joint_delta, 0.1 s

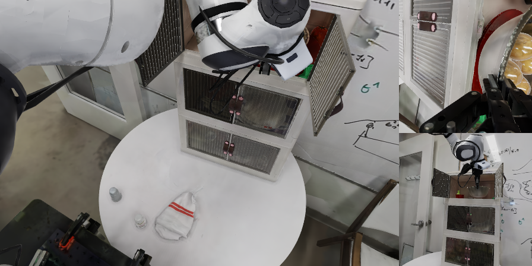R joints -34 15 17 -106 40 152 24, 724 -207 667, 64 15 -75, 72 21 66, 9. Camera 131 -338 1100, 53 29 -80, 49 -87 0

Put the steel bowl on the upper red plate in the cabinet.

R528601487606459508537491
